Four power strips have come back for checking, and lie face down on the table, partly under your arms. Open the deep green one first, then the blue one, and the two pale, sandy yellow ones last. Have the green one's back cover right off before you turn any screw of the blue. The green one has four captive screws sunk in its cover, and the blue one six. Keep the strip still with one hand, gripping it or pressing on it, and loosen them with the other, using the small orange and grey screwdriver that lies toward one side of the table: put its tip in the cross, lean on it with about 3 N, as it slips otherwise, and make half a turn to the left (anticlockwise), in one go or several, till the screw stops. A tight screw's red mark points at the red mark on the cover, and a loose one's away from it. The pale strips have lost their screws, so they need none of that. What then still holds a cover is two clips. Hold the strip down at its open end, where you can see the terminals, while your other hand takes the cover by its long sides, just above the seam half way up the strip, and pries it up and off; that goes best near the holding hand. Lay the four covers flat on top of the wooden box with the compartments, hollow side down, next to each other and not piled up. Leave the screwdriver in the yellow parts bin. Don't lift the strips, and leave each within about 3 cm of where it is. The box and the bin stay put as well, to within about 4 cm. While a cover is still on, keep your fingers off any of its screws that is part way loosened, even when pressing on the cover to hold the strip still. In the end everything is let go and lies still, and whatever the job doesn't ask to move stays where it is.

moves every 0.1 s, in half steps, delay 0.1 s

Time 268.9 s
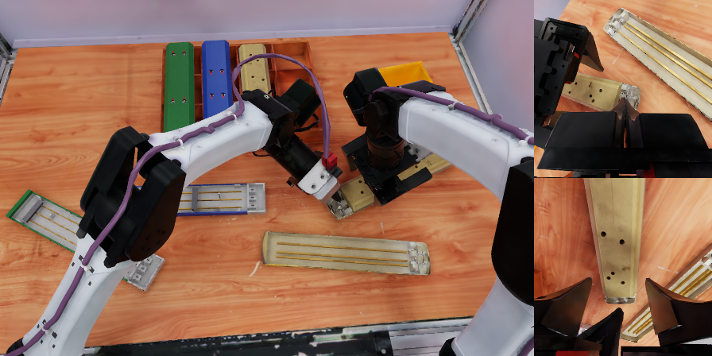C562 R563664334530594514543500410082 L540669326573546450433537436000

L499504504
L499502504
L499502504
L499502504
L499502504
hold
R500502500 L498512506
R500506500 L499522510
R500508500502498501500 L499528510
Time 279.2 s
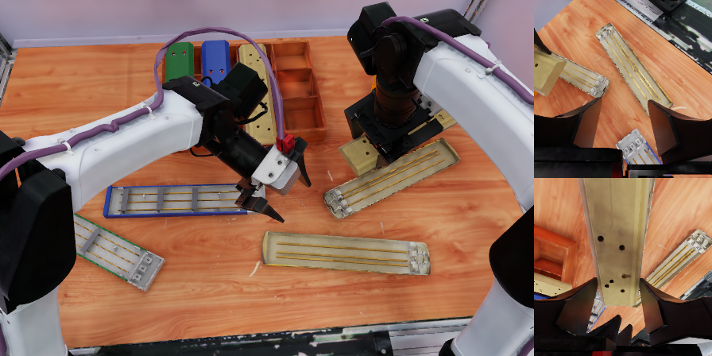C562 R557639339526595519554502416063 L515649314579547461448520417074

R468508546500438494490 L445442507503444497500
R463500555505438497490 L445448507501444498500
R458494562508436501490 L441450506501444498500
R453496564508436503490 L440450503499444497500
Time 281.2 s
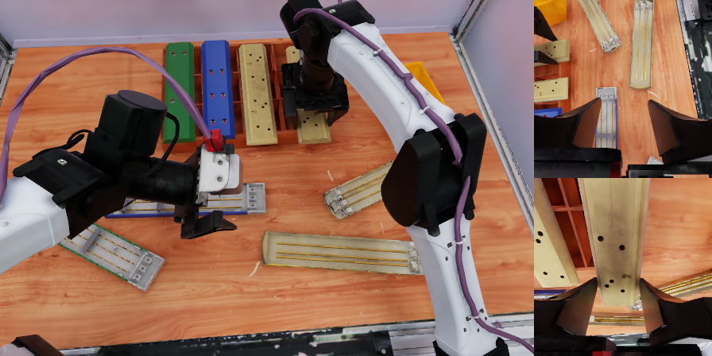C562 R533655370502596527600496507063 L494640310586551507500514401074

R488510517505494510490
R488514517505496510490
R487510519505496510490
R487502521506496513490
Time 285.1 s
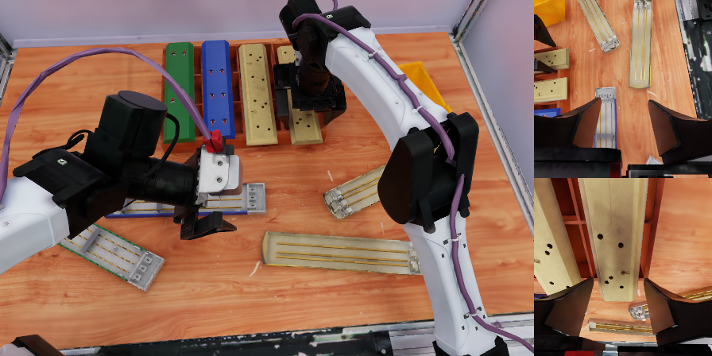C562 R531660373497596527600501509077 L494640309586551506499513401074

R503460478510500501500
R510432463520498503500
R513410454527496503500
R515396456538492506500
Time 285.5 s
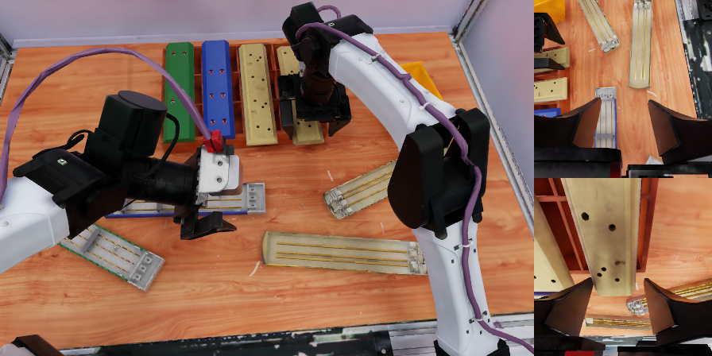C562 R535660364499597523600499508077 L494640309586551506499513401074

R513392462544490508500
R510412465541488510500
R508428463537484508500
R506440462534482505500
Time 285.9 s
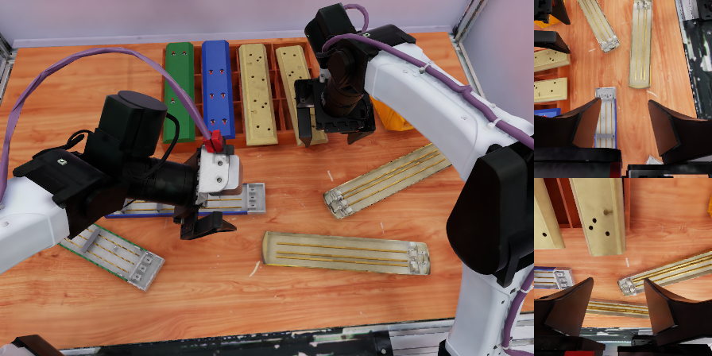C562 R541648353496594535600501509077 L494640309586551506499513401074

R507444460532482504500
R499448478528484503500
R496450486528486505500
R495456490526488504500
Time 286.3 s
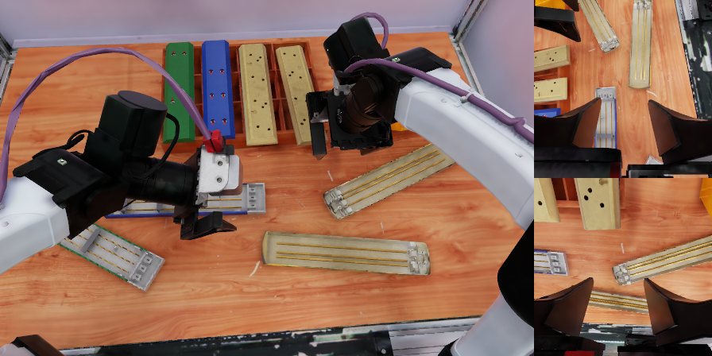C562 R543643347493591541599502513077 L494640309586551506499513401074

R497466482522488503500
R497462484520488503500
R492460491522488503500
R491464495520488503500
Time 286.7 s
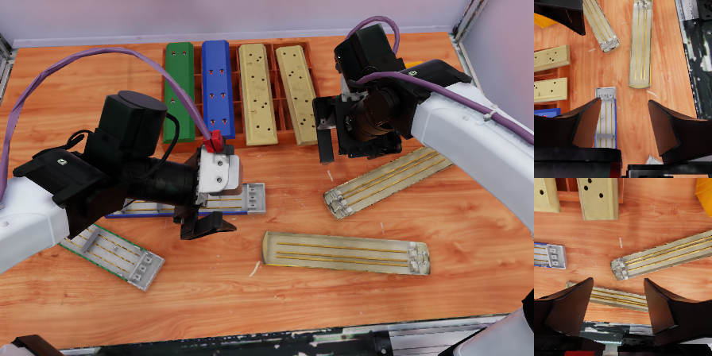C562 R545641342492589544599502515077 L494640309586551506499513401074

R492470493518488502500
R492470493518490502500
R492470493518490502500
R491472497518490502500
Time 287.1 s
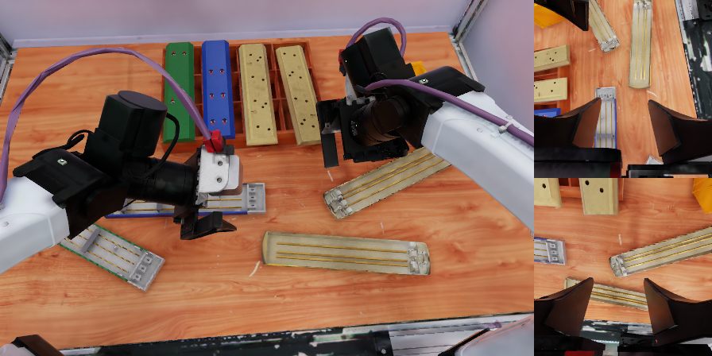C562 R546640339491589545599502516077 L494640309586551506499513401074

R489472503518490502500
R489476509516492501500
R486478510515492501500
R486480510515492501500
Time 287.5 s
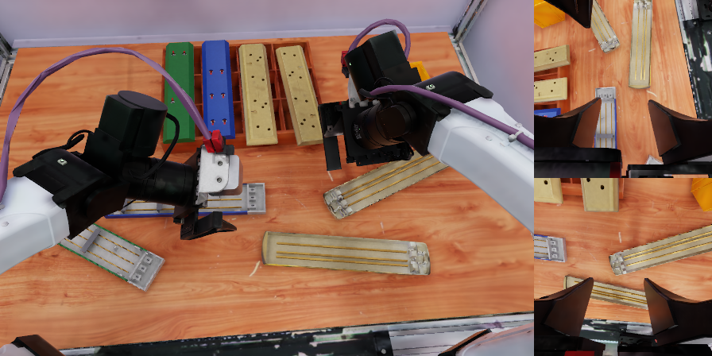C562 R546639339491588546599502517077 L494640309586551506499513401074

R486480510515492501500
R489480509514494503500
R494484506510496501500
R498492506
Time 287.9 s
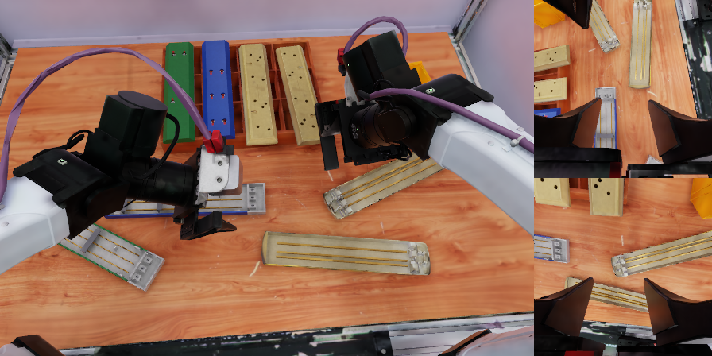C562 R544636340488585551598501520077 L494640309586551506499513401074

hold
R500504500
R501506498
R501506498
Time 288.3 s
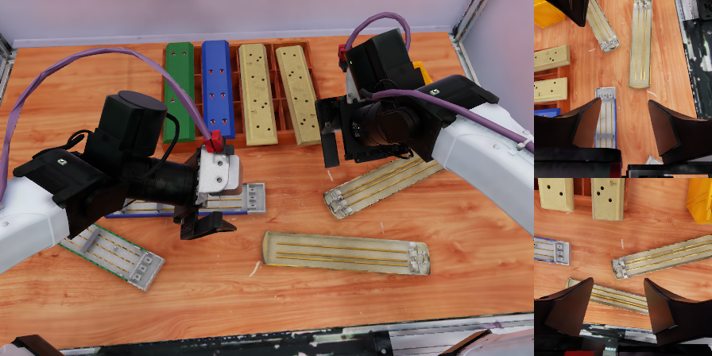C562 R544636340488584552598501521077 L494640309586551506499513401074

R501506498
R501506498
R501506498
R501504498
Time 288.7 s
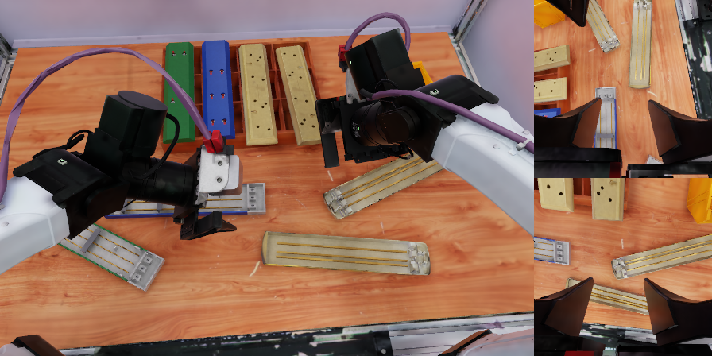C562 R544636340488585552598501521077 L494640309586551506499513401074

R501504498
R501504498
R501504498
R501504498
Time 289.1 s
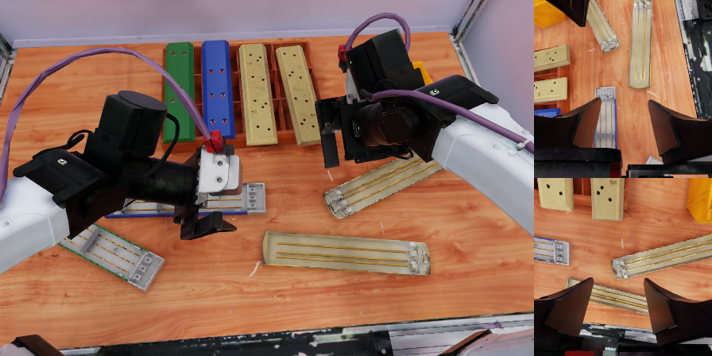C562 R544636340488585552598501521077 L494640309586551506499513401074

R501504498
R501504498
hold
hold
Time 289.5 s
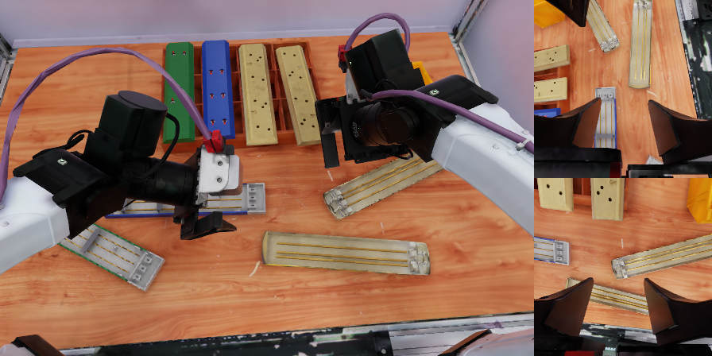C562 R544636340488585552598501521077 L494640309586551506499513401074

hold
hold
hold
hold
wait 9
done
